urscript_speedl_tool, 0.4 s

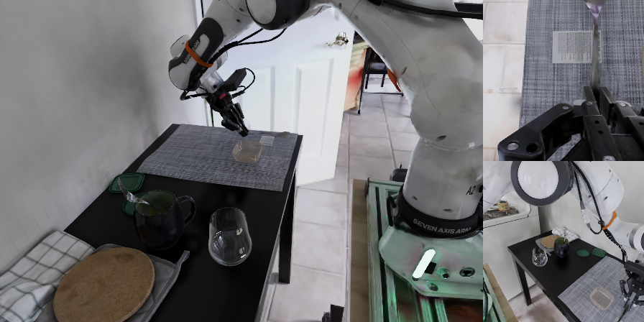R -16 504 961, 53 84 -9, -26 6 -96, 13. Camera 542, -3 54 84, 100 5 0

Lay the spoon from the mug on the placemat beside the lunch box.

speedl(in_tool([-0.017, -0.001, 0.029, 0.00, 0.00, 0.00]), a=5)
rq_move(255)
